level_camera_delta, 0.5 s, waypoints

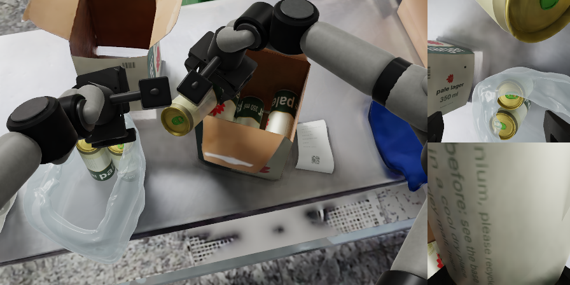R -6 804 503, -26 96 -9, -81 -16 57, 56. L -142 747 425, 27 88 39, 16 36 -92, 68. Camera 1100, 0 90 44, 100 0 0

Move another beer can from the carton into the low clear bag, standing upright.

R492487494485514518486 L522455477522508484503
